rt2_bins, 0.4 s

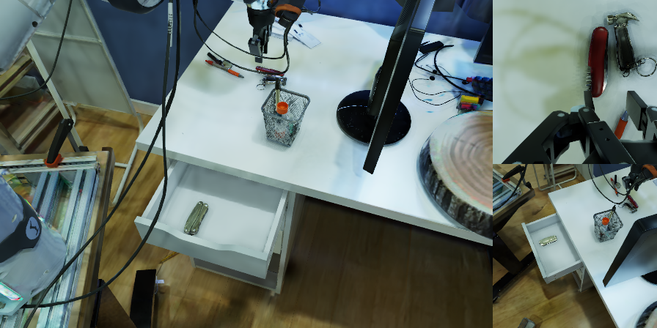R 485 603 73, 4 7 -100, -43 -90 -8, 39. Camera 362 -338 748, 5 63 -78, 100 -9 0

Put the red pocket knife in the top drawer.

0 128 128 128 128 128 128 142
